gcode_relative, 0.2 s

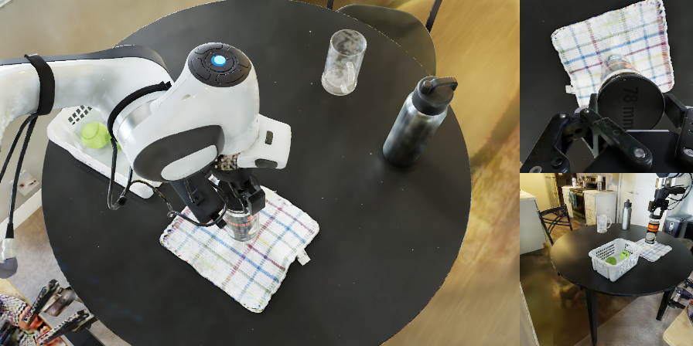R 546 -132 237, -1 0 -100, 21 98 0, 78. Camera 332 -373 950, 34 29 -89, 64 -76 0

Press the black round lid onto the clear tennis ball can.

G91 G1 X0.3 Y-0.5 Z-0.5 A0.0 B0.0 C0.0 S38.5
